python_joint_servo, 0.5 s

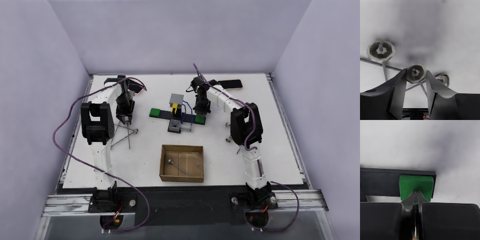R joints 26 131 111 -58 8 35, 425 -105 42, 25 -3 -97, -17 -99 -1, 0. L joints -3 131 108 -68 0 -1, 404 288 31, -1 0 -100, -2 -100 0, 31. Camera -158 15 926, 53 -1 -85, -2 -100 0
right.servo_j([0.447, 2.287, 1.945, -1.016, 0.145, 0.605])
right.gripper.move(0.000)
left.servo_j([-0.049, 2.286, 1.885, -1.188, 0.008, -0.024])
left.gripper.move(0.031)

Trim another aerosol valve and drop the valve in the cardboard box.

right.servo_j([0.447, 2.297, 1.918, -0.983, 0.146, 0.605])
left.servo_j([-0.112, 1.925, 1.752, -1.106, 0.008, -0.032])
left.gripper.move(0.000)
